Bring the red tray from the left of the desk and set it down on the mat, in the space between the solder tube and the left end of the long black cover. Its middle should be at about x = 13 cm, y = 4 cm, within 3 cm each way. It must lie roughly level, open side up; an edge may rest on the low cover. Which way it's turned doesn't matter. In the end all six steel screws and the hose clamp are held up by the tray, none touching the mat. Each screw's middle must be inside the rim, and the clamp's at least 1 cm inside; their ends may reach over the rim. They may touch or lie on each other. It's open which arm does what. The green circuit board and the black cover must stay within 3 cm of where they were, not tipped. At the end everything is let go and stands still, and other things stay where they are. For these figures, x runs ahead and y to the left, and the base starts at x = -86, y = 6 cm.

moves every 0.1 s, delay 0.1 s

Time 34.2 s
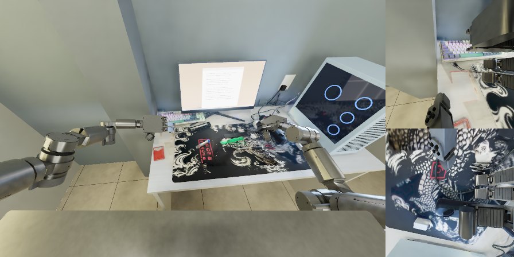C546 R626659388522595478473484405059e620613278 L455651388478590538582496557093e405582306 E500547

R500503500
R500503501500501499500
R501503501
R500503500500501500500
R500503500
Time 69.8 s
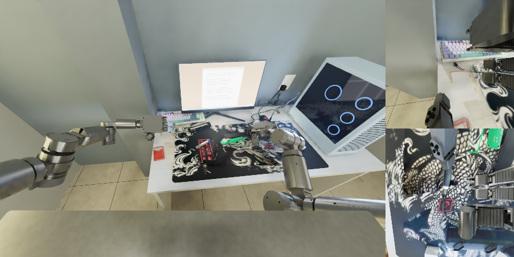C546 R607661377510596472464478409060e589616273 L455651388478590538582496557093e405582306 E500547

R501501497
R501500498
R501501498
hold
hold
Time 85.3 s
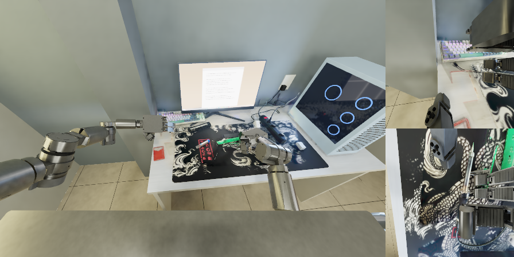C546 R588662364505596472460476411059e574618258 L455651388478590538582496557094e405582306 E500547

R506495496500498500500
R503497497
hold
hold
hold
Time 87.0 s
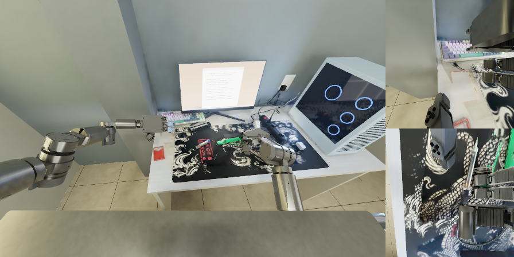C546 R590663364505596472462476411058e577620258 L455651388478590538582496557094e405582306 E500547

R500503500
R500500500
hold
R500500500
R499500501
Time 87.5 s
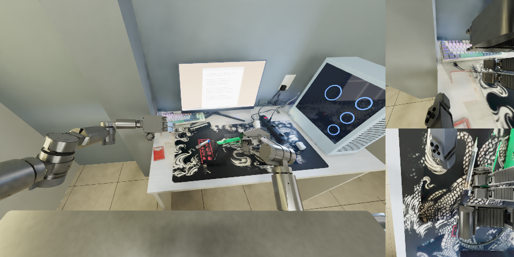C546 R590663364505596473462477411058e577620258 L455651388478590538582496557094e405582306 E500547

hold
hold
R495501498
R489502497
R490502498
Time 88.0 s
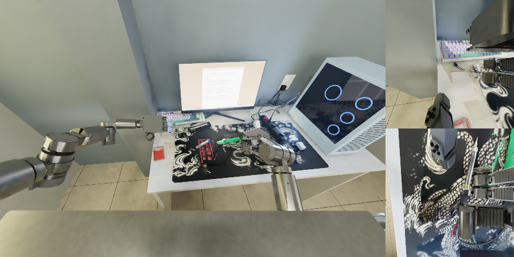C546 R590663364506596473461477411058e576620258 L455651388478590538582496557094e405582306 E500547

R490502497
R489501497
R489501497
R490500497500498500500
R490500498500497500500
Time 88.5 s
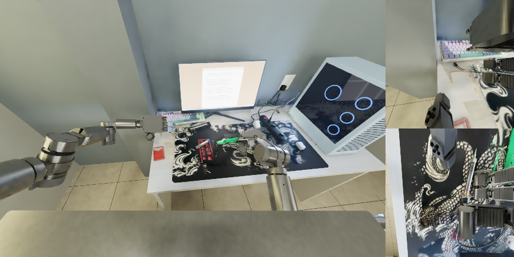C546 R585663363507596473462478410058e572618256 L455651388478590538582496557094e405582306 E500547

R491501498
R493502498500498501500
R493503497500497501500e508506497
R493502498500497500500
R495502498499497500500
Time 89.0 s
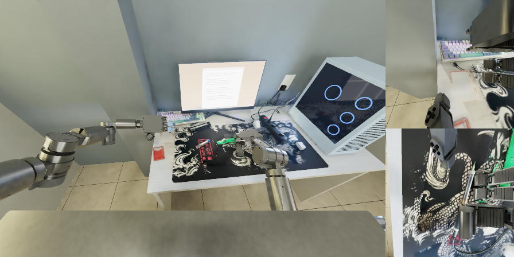C546 R580663362508596474467478408058e572619254 L455651388478590538582496557094e405582306 E500547

R495501498499497500500
R495501498
R497501499
R496501499500498500500e506504498
R496501498e508505498
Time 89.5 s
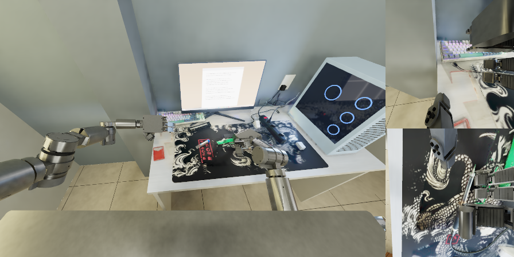C546 R579663361510596474470478407058e574620254 L455651388478590538582496557094e405582306 E500547

R497502498500498500500
R497501499500497500500
R497501499
R497502498500498500500
R497501499
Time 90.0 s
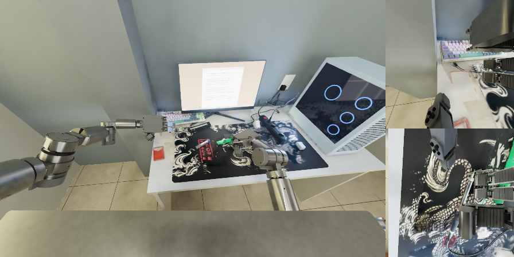C546 R577663361511596475474479406058e577621254 L455651388478590538582496557094e405582306 E500547

R498501499
R498501499499499500500
R497501498500498500500
R496501498500498500500
R496502498499498500500
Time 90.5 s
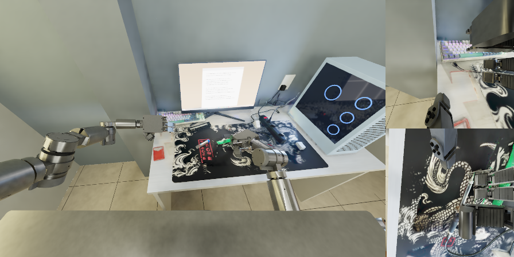C546 R576663360512596475476479405058e577622253 L455651388478590538582496557094e405582306 E500547

R497501499500498500500
R497501499500498500500
R497501498
R498501499
R499502499
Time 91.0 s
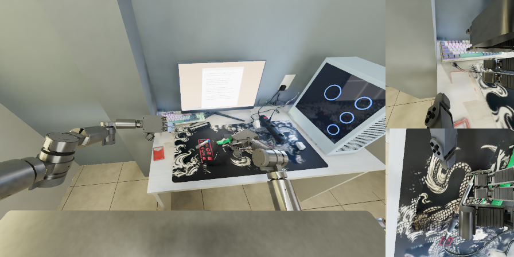C546 R575663360514596476478479405058e578622253 L455651388478590538582496557094e405582306 E500547

hold
hold
R500500500
hold
R500500500
R500499500
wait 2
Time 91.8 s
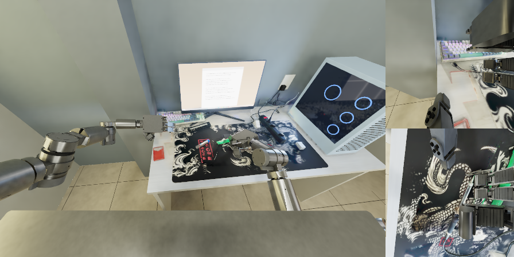C546 R575663360513596475479478405058e579623253 L455651388478590538582496557094e405582306 E500547

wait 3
R498501499500497499500
R497501498501494499500
R498502498501493499500
R498503498500493499500
R497502498500493499500
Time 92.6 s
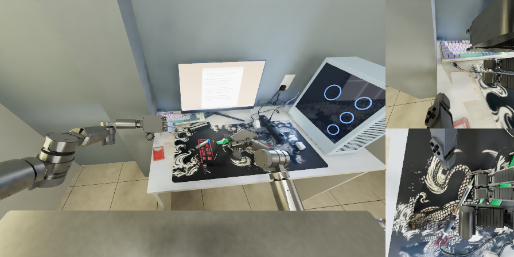C546 R574663360517596478487480403058e584624254 L455651388478590538582496557094e405582306 E500547

R497501497500493500500
R497501497500492500500
R497501498500492499500
R497500498500493499500
R498500498500493500500
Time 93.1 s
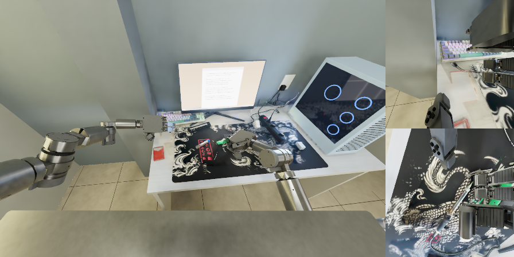C546 R573663359521596481500481402058e592626255 L455651388478590538582496557094e405582306 E500547

R498501498500493500500
R498501498500493499500
R498501497500493499500
R498500497501493500500
R498501497501493500500
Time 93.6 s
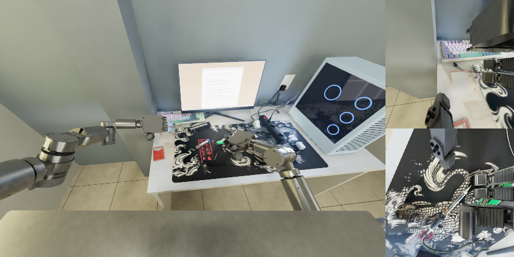C546 R571663358524596485513482403058e599626257 L455651388478590538582496557094e405582306 E500547

R498502497500493500500
R499501499500496500500
R499500499500496499500
R498500498500494499500
R498501498500495500500
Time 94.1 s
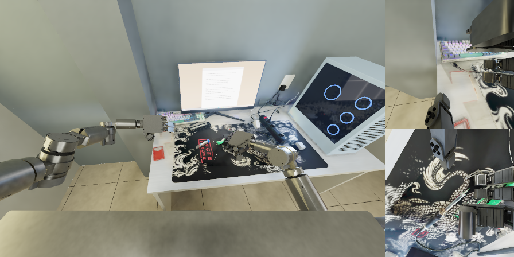C546 R571663357527596488522482404058e605626258 L455651388478590538582496557094e405582306 E500547

R499501498500496500500
R499501497500495500500
R499501498500496500500e513499503
R499501498500495500500e514498504
R499501498501494499500
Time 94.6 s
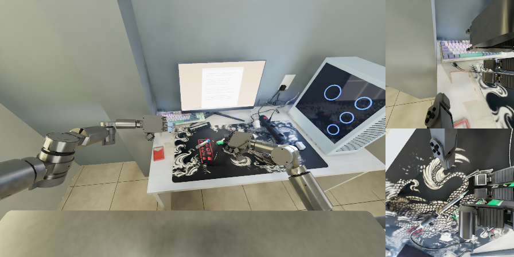C546 R570663357528596491530483406058e610625260 L455651388478590538582496557094e405582306 E500547

R499501498500496500500
R499501498500496500500
R499501497500494499500
R499500498500496500500
hold
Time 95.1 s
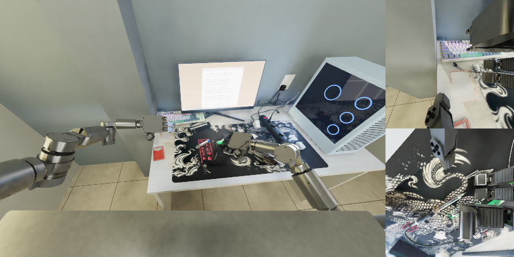C546 R569663356529595495538484409058e615624262 L455651388478590538582496557094e405582306 E500547

hold
R500501499
hold
R500500500
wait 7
R499501499500497500500
R499501498500494500500
R499500497499493500500
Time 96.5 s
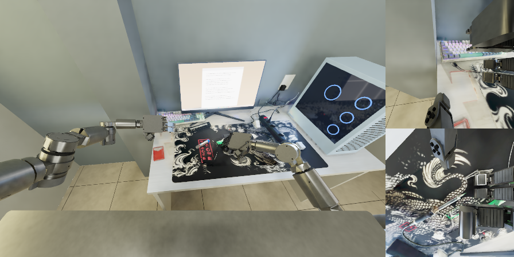C546 R569663355529596497543484411058e617623263 L455651388478590538582496557094e405582306 E500547

R498500497499493500500
R499501498499493500500
R499501498499493500500
R499500497499493500500
R499500497499493500500
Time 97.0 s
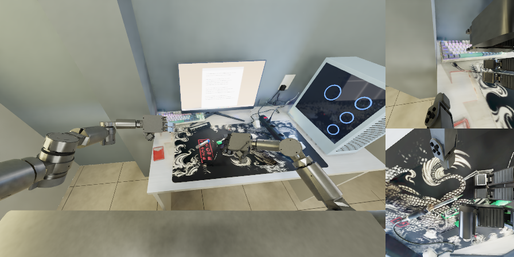C546 R568663354530595500554483418058e621620268 L455651388478590538582496557094e405582306 E500547

R499501497499493500500
R499501497499493500500
R499500497499493501500
R500500497499493501500
R500501497499493500500
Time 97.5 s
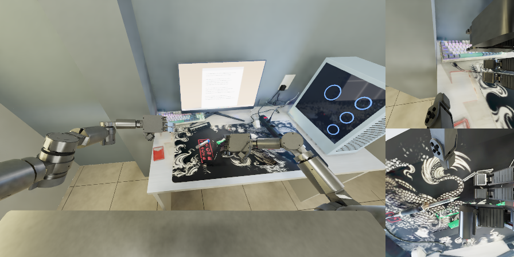C546 R568663353529596503564483425058e624617272 L455651388478590538582496557094e405582306 E500547

R499501497499493500500
R499500496499493500500
R500500496499493500500
R501501496499493500500
R500500495499493500500
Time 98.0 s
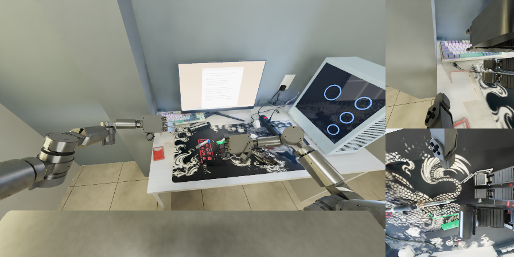C546 R567663351528596506574482435058e625614276 L455651388478590538582496557094e405582306 E500547

R500500493499495500500
R500500493499497500500
R500500495
R501501495499498500500
R501502495
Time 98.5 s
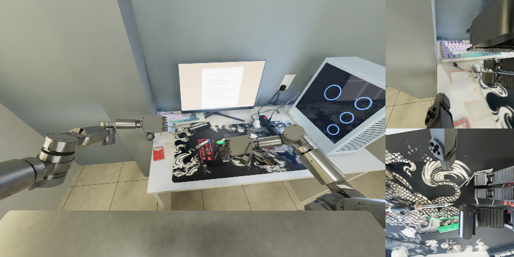C546 R567663348528596506578481440058e626613277 L455651388478590538582496557094e405582306 E500547

R501502496
R501501496
R500501496
R500501497500499499500
R501501497e504498501
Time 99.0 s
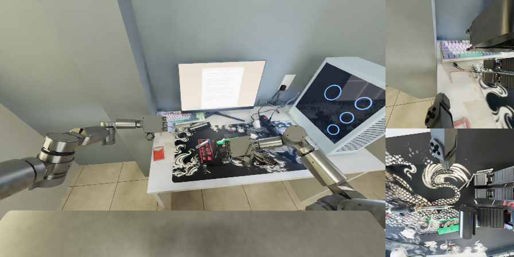C546 R567663347528596506578481441058e627613276 L455651388478590538582496557094e405582306 E500547

R501501497
R501501497
R500501497
R500500497499500500500
R501500496
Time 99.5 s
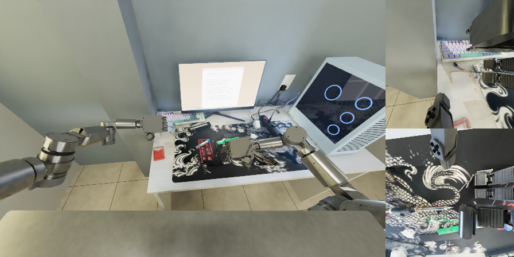C546 R567663345528596506578481441058e628613276 L455651388478590538582496557094e405582306 E500547

R501501496
R500501497
R500501498
R501501497
R501500498
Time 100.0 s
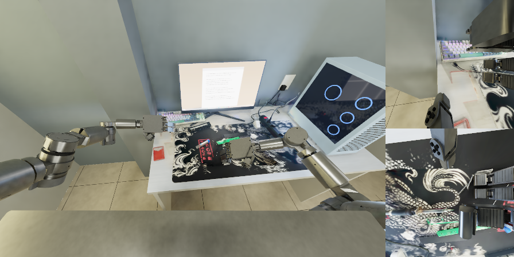C546 R567663344528596506579481441058e628614275 L455651388478590538582496557094e405582306 E500547

hold
hold
R500501499
hold
R500500500
hold
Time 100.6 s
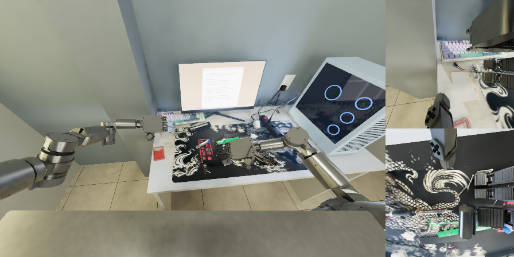C546 R568663344528596506579481441058e629614274 L455651388478590538582496557094e405582306 E500547

R500499500
R500500500
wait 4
R501500497500497500500
R501500494500494500500
R501500491500495500500
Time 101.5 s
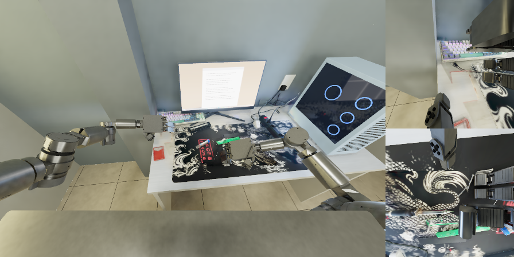C546 R568663342528596506580480444058e629614275 L455651388478590538582496557094e405582306 E500547

R501500491500497500500
R501501491 L500500500500500500495
R501502493500499500500
R502503493
R501502494
